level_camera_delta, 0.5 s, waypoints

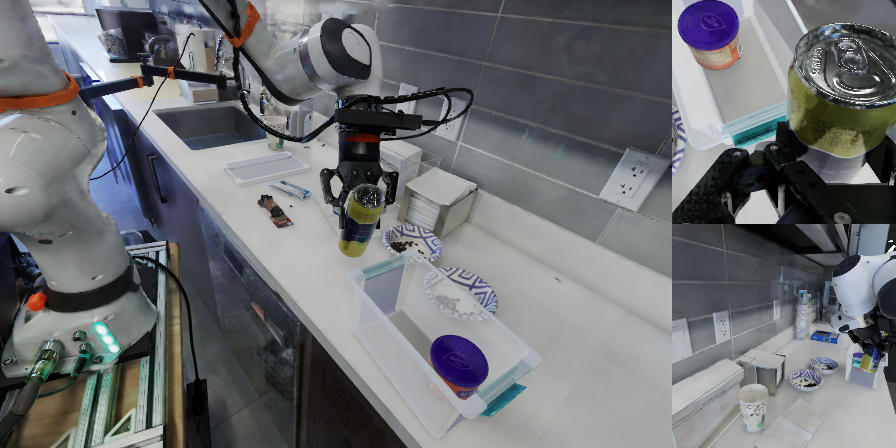R 70 324 478, 7 78 -62, -99 -3 -15, 58. Camera 514, 5 56 82, 100 -9 0

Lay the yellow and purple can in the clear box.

R540450460549518506460
